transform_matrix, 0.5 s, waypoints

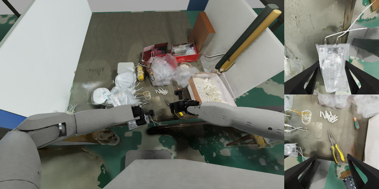R 451 -177 130, 41 11 -90, 25 -97 0, 85. L 388 65 13, 4 -16 -99, -98 -22 0, 67. Base. Head 0 63. Camera 160 58 880, 45 0 -89, -1 -100 -1
right matrix: 0.875 0.254 0.412 0.451 0.231 -0.967 0.106 -0.177 0.426 0.002 -0.905 0.130; gripper: 0.085
left matrix: 0.212 -0.976 0.041 0.388 -0.962 -0.216 -0.165 0.065 0.170 -0.005 -0.985 0.013; gripper: 0.067
base: 0.000 0.000 0.000
head: 0.000 1.094

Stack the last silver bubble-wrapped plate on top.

right matrix: 0.875 0.254 0.413 0.451 0.231 -0.967 0.105 -0.177 0.426 0.004 -0.905 0.130; gripper: 0.084
left matrix: 0.211 -0.977 0.040 0.387 -0.963 -0.214 -0.163 0.065 0.168 -0.004 -0.986 0.011; gripper: 0.052
